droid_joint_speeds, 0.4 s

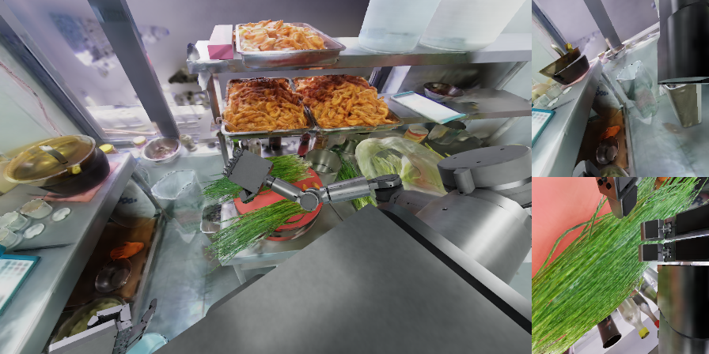R joints 133 -65 4 72 -82 -41 -70, 484 -212 193, 33 -25 -91, -90 22 -39, 33, tips -108 -51 142, -113 -82 144, -92 -102 144, -52 -80 42, -35 -101 41. L joints -80 -75 -125 88 -63 -111 6, 336 388 59, 90 24 -36, 25 -97 -3, 168, tips -105 4 160, -204 186 113, -181 211 113, -46 83 41, -28 103 40. Torso joints 16. Base. Head -32 48. Camera 27 -31 776, 57 -36 -74, -53 -85 0

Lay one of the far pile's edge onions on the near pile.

[0.00, -0.01, -0.01, -0.03, -0.02, 0.00, 0.03, 0.81, 0.000, 0.000, 0.000, 0.000, 0.000, 0.000, 0.000, 0.000, 0.000, 0.000, 0.000, 0.000, 0.000, 0.000, 0.000, 0.00, 0.00, 0.00, 0.00, 0.00, 0.00, 0.00, 0.00, 0.000, 0.000, 0.000, 0.000, 0.000, 0.000, 0.000, 0.000, 0.000, 0.000, 0.000, 0.000, 0.000, 0.000, 0.000, 0.000, 0.000, 0.000, 0.000, 0.00, 0.00]
